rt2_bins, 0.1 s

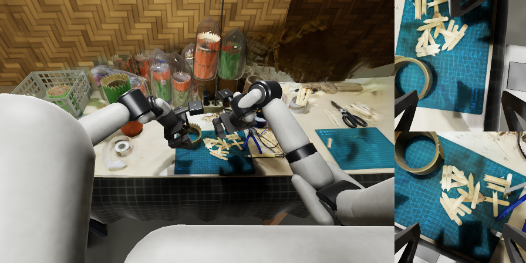R 547 -53 148, 39 19 -90, 45 -89 1, 89. L 511 85 150, 10 -54 -84, -99 -14 -3, 89. Base. Camera 61 59 630, 70 -1 -71, 0 -100 1

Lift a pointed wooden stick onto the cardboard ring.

0 128 128 128 128 128 128 3 128 128 128 128 128 128 2 132 129 128
